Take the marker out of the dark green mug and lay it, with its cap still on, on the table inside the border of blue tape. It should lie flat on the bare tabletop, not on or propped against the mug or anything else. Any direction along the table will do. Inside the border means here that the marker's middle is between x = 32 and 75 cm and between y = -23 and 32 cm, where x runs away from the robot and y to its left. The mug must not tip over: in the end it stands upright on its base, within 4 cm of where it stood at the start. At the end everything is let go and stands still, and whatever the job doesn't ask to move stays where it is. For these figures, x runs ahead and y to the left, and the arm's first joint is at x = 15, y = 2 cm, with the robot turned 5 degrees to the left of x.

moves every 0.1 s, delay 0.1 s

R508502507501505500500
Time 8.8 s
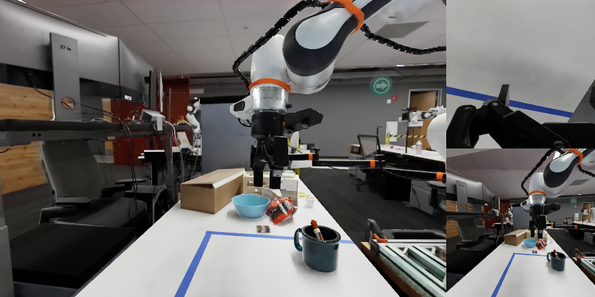C505 R523538365493597478521480404089e635426358

R516503515501510499500
R530506528502519499500
R541507539504525499500
R552508546505532499500
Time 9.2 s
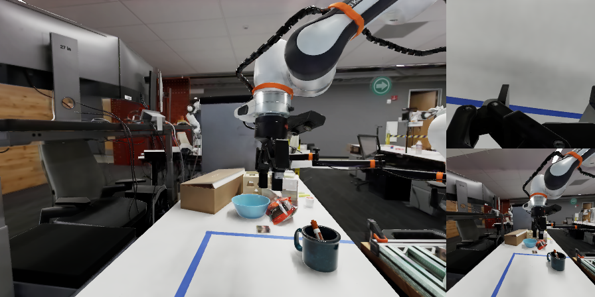C505 R528541372493598480507480402089e638426358

R558508548505537499500
R560510547506540499500
R559512546507542500500
R555514543507543499500
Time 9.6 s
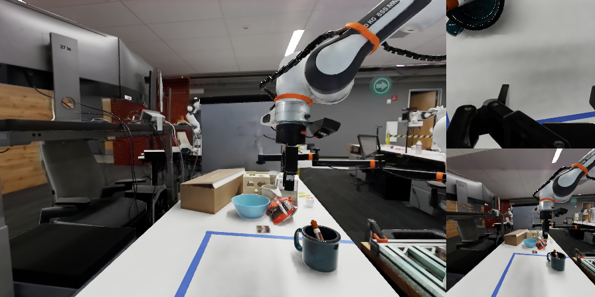C505 R545545388491599488468486406089e648427355

R552516540507543499500
R547518537507543498500
R544520536508543498500
R540522534508543498500
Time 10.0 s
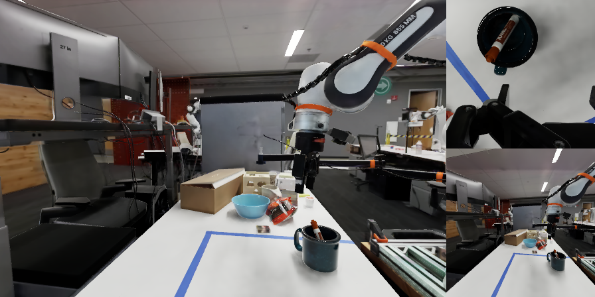C505 R559551401490600498430492429089e652428348

R538523532508543497500
R532522527507539497500
R526522523506536497500
R518518518505528498500
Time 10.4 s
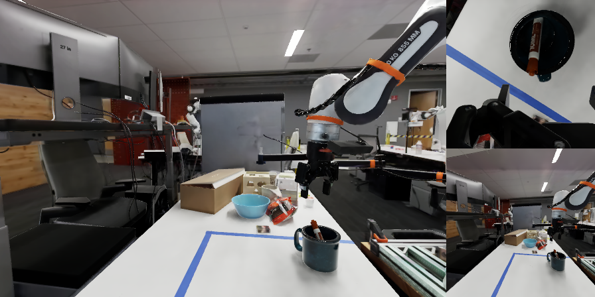C505 R569557408494600506409497459089e650428344

R513515514504521498500
R507510509503513499500
R504505506502507499500
R502503504502503499500
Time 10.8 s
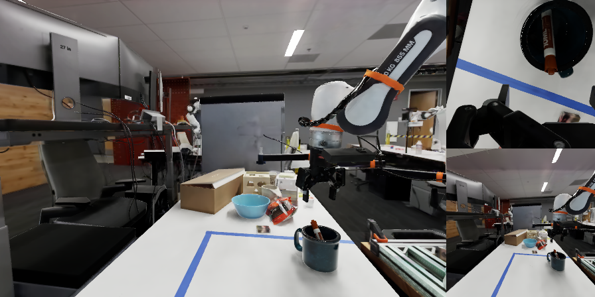C505 R573561411497599510402499479089e645427343

R502501504
R501500504
R501500504
R501500503
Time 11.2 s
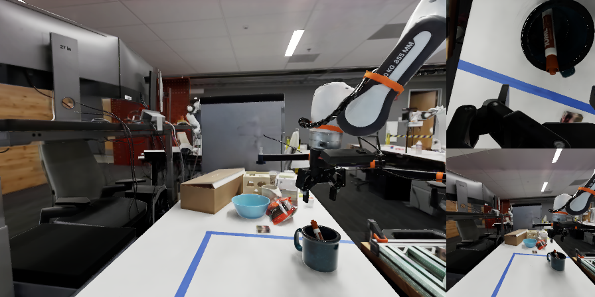C505 R573561412498599511402500480089e644427344

R501501502
hold
hold
hold
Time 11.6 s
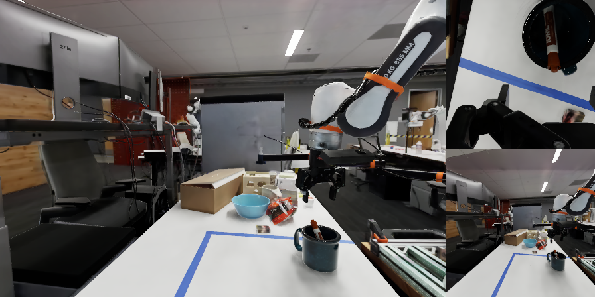C505 R573561412498599511402500480089e644427343

hold
hold
R495509497500499500489
R490519495500498500489
R488530494499498500478
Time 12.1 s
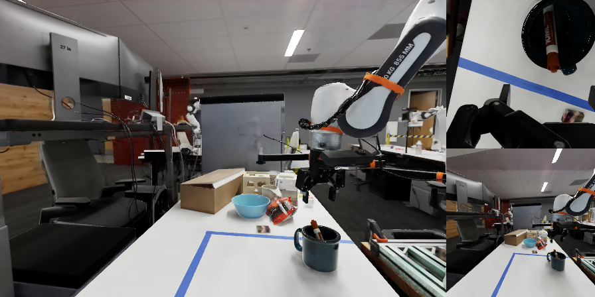C505 R572563412497599512402500479078e641426345

R488538494499498500487
R491537497498499499482
R494532499498499499492
R496523502499500499489
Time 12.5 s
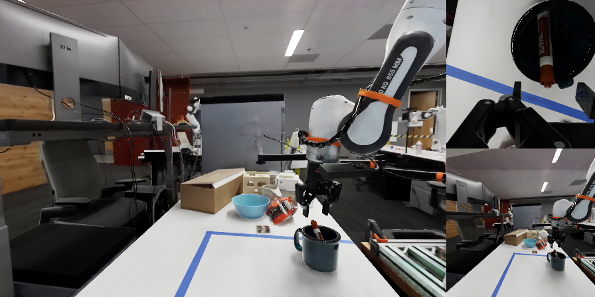C505 R570573410497599511403499478058e633426352

R497515505
R496509506500500499493
R497505505
R497502505500500500460
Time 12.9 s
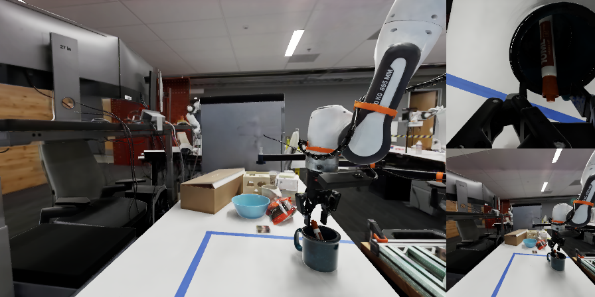C505 R570577410497599511403500477050e628426357

R497500504500500500460
R497499504500500500460
R498499504500500500463
R498499504500500500473
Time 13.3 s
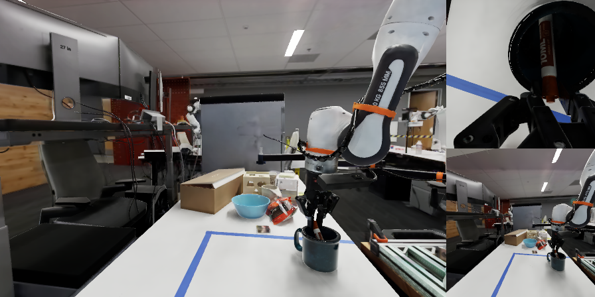C505 R569577410497599511403500477018e627426357

R498499503500500500482
R498499503500500500482
R499499503500500500482
hold
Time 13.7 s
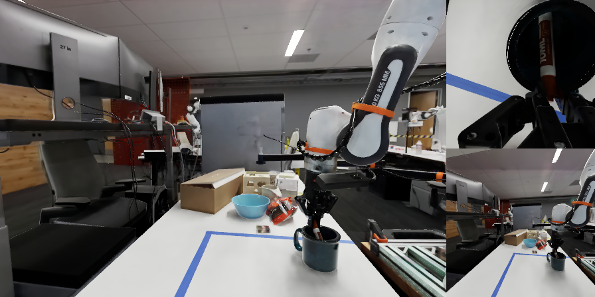C505 R569577411497599511403499477018e627426358

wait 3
R501494501
R501488502499500499490
R500477504497500499490
R499466506495500499490
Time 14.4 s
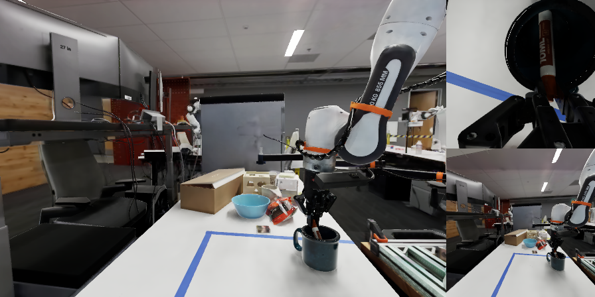C505 R569576412498599511402500478018e628426357

R497454508491500499490
R496445508488499498490
R495446507485498498490
R494451506484498499490
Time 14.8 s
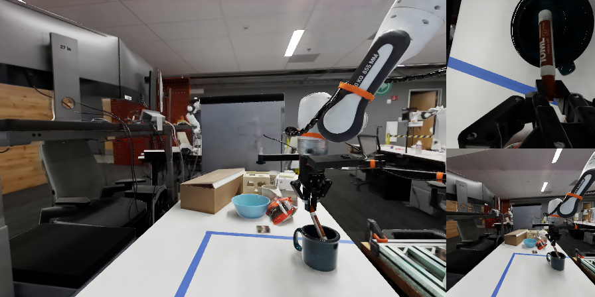C505 R568563417502600502402502480018e633426354

R494468500487498500490
R495484496491498500490
R496495491495498500490
R496500489496498500490
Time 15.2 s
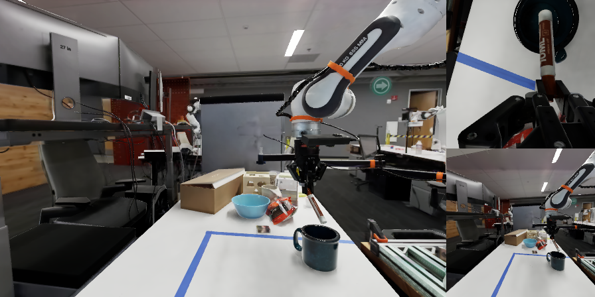C505 R568555420502600494402501479018e636426353

R497501489496498501490
R497500490497499501490
R498499493
R499499495
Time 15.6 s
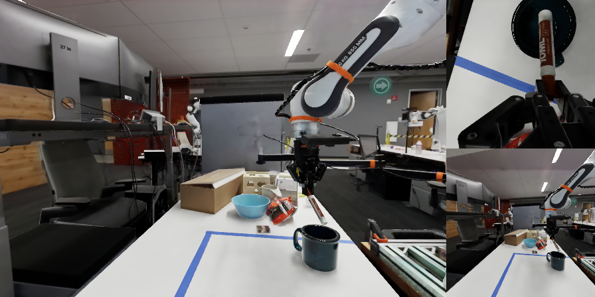C505 R567555418502600491402501478018e636426354

R499499497
hold
hold
hold
